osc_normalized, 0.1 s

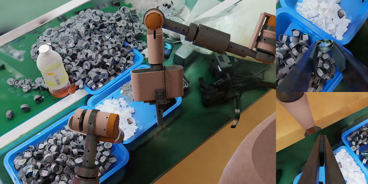R 361 31 153, -54 29 -79, 45 89 2, 0. L 450 171 74, 20 -27 -94, -79 -61 1, 25. Camera 35 338 988, 45 -31 -84, -57 -82 0

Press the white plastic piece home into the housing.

[0.000, 0.000, 0.000, 0.000, 0.000, 0.000, 1.00, 0.017, 0.008, -0.045, 0.006, 0.007, 0.005, 1.00]
